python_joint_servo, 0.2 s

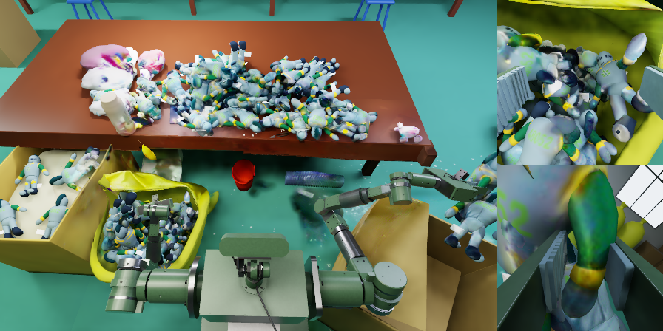R joints 159 -100 -54 -123 -82 65 -43, 304 -740 588, -4 -98 -17, -85 -6 53, 26. L joints -91 -86 93 -129 7 100 -17, 463 487 130, 51 15 -85, 27 -96 -1, 86. Camera -156 -5 1384, 57 3 -82, 2 -100 -2
right.servo_j([2.767, -1.740, -0.948, -2.155, -1.435, 1.126, -0.749])
right.gripper.move(0.026)
left.servo_j([-1.595, -1.509, 1.630, -2.253, 0.128, 1.744, -0.296])
left.gripper.move(0.086)

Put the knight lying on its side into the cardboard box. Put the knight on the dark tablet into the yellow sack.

right.servo_j([2.767, -1.712, -0.812, -2.266, -1.548, 1.064, -0.807])
right.gripper.move(0.000)
left.servo_j([-1.597, -1.512, 1.635, -2.258, 0.134, 1.745, -0.297])
